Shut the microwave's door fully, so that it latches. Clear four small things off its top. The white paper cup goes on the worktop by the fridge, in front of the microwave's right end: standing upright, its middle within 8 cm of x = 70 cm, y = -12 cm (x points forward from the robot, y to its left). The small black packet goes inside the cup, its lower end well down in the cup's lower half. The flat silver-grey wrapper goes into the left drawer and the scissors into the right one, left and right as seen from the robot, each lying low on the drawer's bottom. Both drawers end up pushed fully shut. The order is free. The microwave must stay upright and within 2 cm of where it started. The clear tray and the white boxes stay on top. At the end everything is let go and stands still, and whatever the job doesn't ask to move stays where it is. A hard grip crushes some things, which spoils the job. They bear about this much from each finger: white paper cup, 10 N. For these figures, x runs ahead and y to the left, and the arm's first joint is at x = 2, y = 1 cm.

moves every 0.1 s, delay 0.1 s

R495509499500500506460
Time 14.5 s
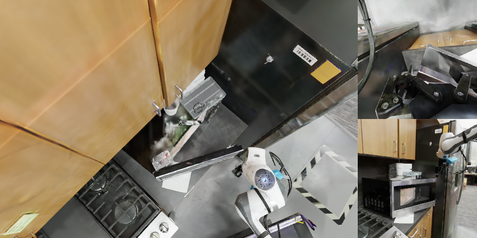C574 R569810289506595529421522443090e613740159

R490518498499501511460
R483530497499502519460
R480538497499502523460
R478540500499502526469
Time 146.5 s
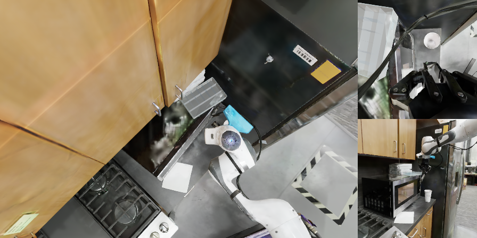C574 R546809326510593536575517436025e595741197

R526525532510491487490
R527526534510491486490
R525523530509492487490
R524523529509492487490
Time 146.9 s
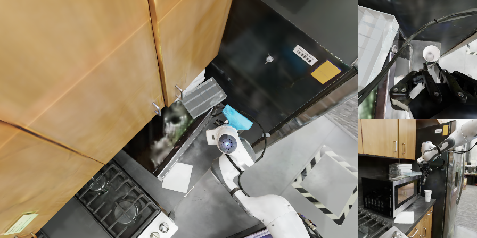C574 R553817334519587545583511445025e594742199

R522521528509492488490
R520519527508493489490
R518517524507494491490
R513511519506497494490
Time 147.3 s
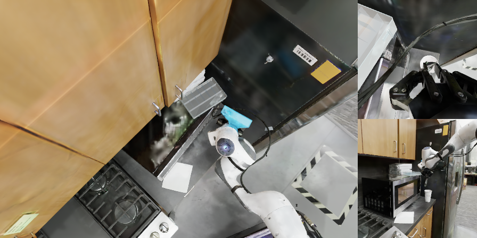C574 R559823340524582553588505453025e593742201

R511508517505498495490
R510506515505498496490
R509506515505499496490
R510507515505499497490
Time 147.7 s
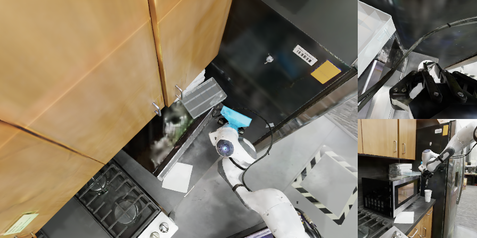C574 R561825342526579556590501456025e592743203

R509507515505500497490
R509507514505500498490
R509507514505500498490
R507506513505500498490
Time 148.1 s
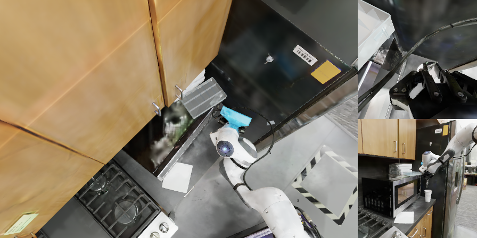C574 R563827344527577558591499459025e592744204

R506504511504501499490
R504502509504502500490
R503501508504502501490
R503500508504502501490
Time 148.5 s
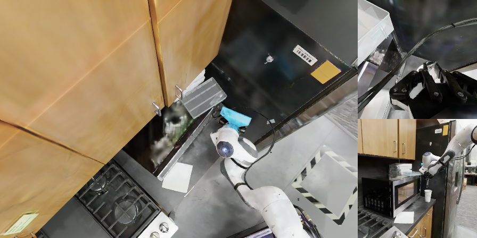C574 R563828345528576559592498460025e591744204

R504500508503502501490
R504501506502502501490
R502501505
R500500503
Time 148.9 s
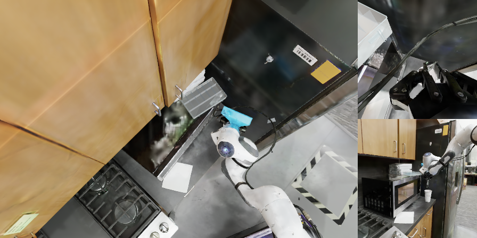C574 R564828347528575560591500458025e591744205

R498499502
R498498501
R498498501
R499498501
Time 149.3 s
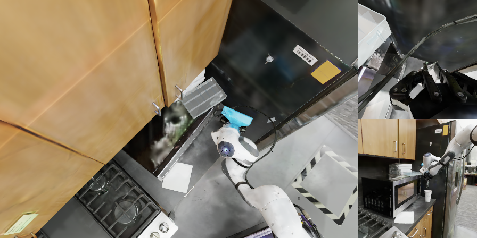C574 R564828347528575561591500458025e591744205

hold
hold
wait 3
R501515499
R501529498
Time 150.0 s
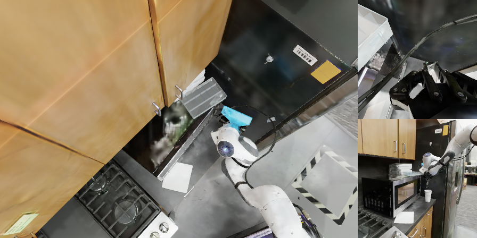C574 R564828347528574561591500458025e590745206

R502543497
R501552496
R501544495
R501543495
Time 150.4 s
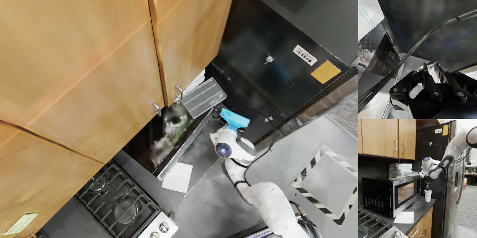C574 R565841347529574560591499458025e588747209

R501539495
R501534495
R501532494
R500528494
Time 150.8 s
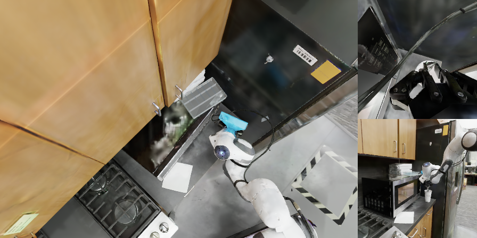C574 R565851347529574560591499458025e585749213

R500523493
R500519494
R500516494
R500513494
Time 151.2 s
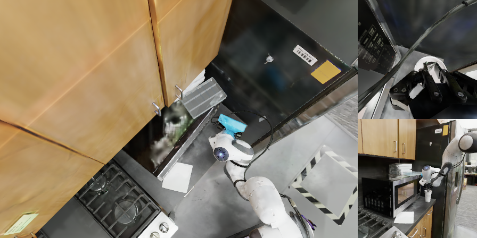C574 R565857346529574560591499458025e583751215

R500512493
R500512493
R500512493
R501511493
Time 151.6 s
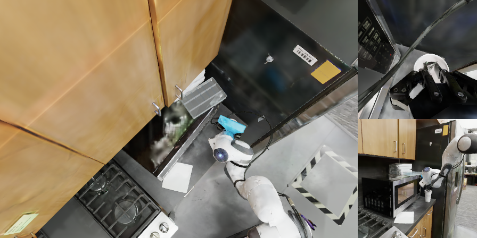C574 R565860346529574561591499458025e582752216

R501508494
R501505494
R500503495
R500502495
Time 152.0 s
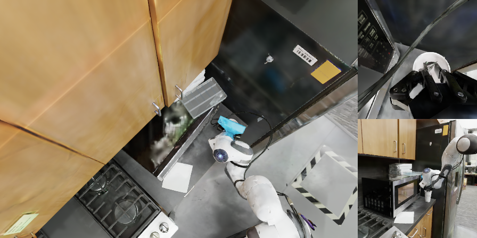C574 R566862345529574561591499458025e581752216

R500502495
R500502495
R500501495
R500500496
R500499497
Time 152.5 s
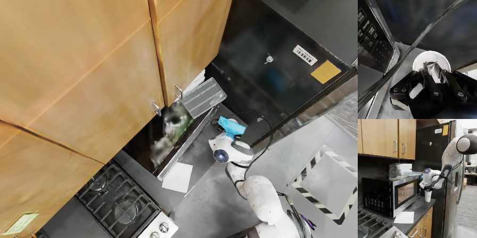C574 R565863345528574561591500458025e581752216

R500498497
R501497498
R501497498
R501497499
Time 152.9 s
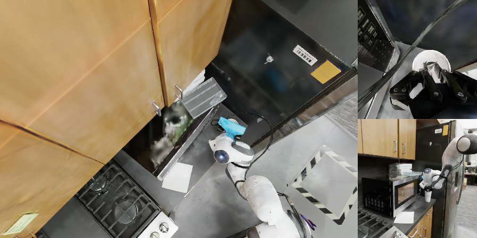C574 R565863344528575561591500458025e581752216

R501499499
hold
hold
hold
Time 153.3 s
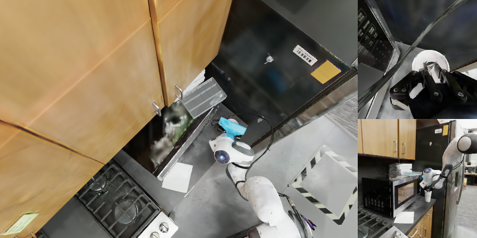C574 R566862344528575560591500458025e582752215

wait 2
R500500501500500499514
R500500501500500499512
R500500501500500499512
R500500501500500499505
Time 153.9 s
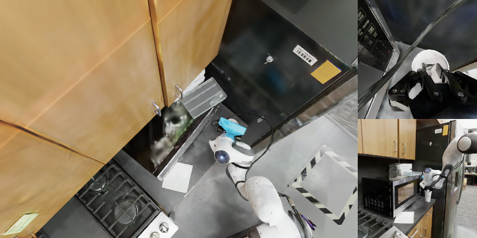C574 R566862344528575561591500458038e582751215

R499486500
R499472498
R502455492
R505443486
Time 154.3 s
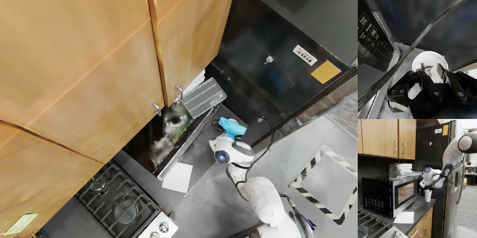C574 R566858344528574562591501458037e584750213

R513438473
R522439460
R525446453497500501500
R526453452496499501500
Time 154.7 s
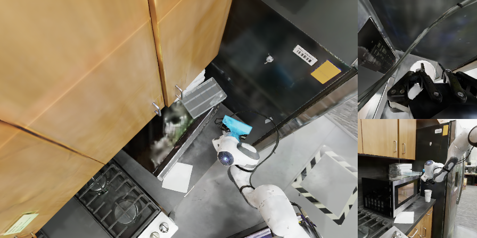C574 R570839340529572563590501457037e593744203

R517470462496499501500
R509485473497498500500
R503497483497499500500
R500503490497499499500
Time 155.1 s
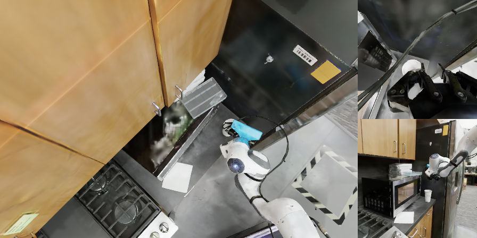C574 R575830332528573562590502457037e602740194

R499503495497499498500
R499502497
R499500498
hold
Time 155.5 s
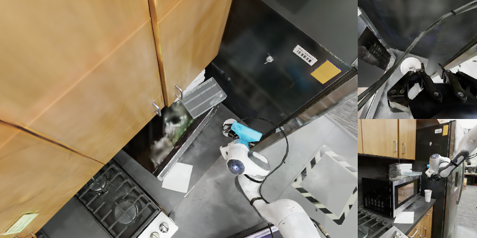C574 R575831330529574561591500458037e603739193

hold
hold
hold
R499498501
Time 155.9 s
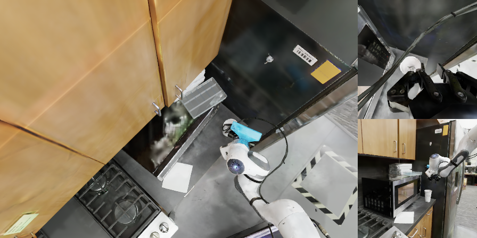C574 R575832330528575560591499458037e603739193

R499498501
hold
hold
hold
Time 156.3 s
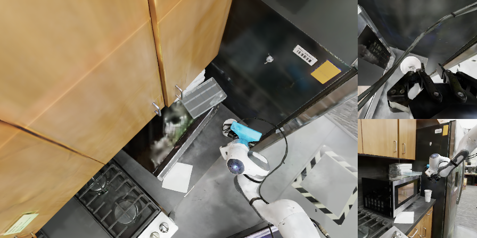C574 R575831330528575560591499458037e603739193

hold
hold
hold
hold
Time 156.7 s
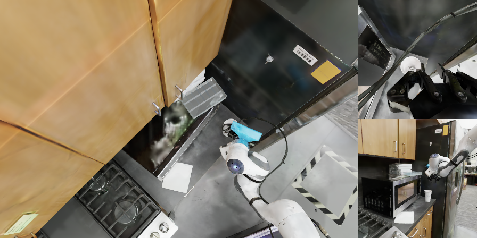C574 R575831330528575560591499458037e603739193

hold
hold
hold
hold
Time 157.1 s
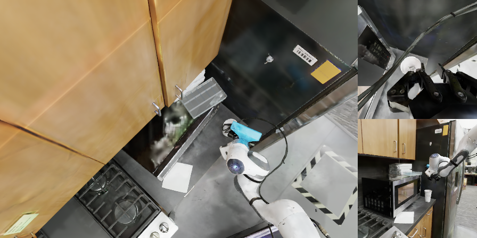C574 R575831330528575560591499458037e603739193

hold
hold
hold
hold
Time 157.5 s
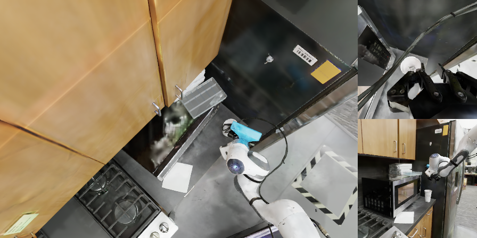C574 R575831330528575560591499458037e603739193

done
